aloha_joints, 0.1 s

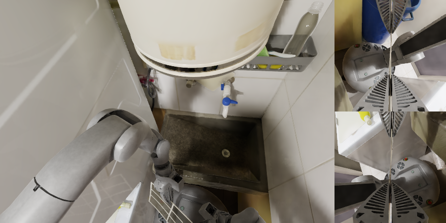R joints -83 -38 -30 -125 -14 -66 65, 187 -52 33, -18 49 -86, 85 -36 -38, 3. L joints -26 -17 -172 -85 -97 -27 -37, 256 93 43, -48 -17 -86, -84 36 40, 5. Camera 196 -46 978, 50 27 -83, 28 -95 -14
[-0.447, -0.297, -2.997, -1.488, -1.695, -0.479, -0.642, 0.04, -1.446, -0.670, -0.530, -2.181, -0.240, -1.152, 1.134, 0.02]

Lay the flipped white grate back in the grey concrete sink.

[-0.421, -0.320, -2.998, -1.388, -1.701, -0.471, -0.756, 0.02, -1.467, -0.671, -0.492, -2.214, -0.170, -1.227, 1.095, 0.00]
